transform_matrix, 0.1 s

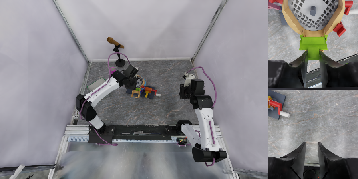R 213 -296 238, 71 5 -70, 8 -100 1, 27. L 275 45 212, 42 -27 -87, -30 -94 14, 22. Camera -173 0 971, 50 5 -87, 1 -100 -5
right matrix: 0.699 0.077 0.711 0.213 0.063 -0.997 0.046 -0.296 0.712 0.012 -0.702 0.238; gripper: 0.027
left matrix: 0.857 -0.305 0.415 0.275 -0.205 -0.941 -0.268 0.045 0.473 0.145 -0.869 0.212; gripper: 0.022

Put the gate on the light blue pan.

right matrix: 0.698 0.077 0.712 0.213 0.064 -0.997 0.046 -0.296 0.713 0.013 -0.701 0.238
left matrix: 0.873 -0.299 0.384 0.273 -0.202 -0.940 -0.274 0.045 0.443 0.162 -0.882 0.206; gripper: 0.000
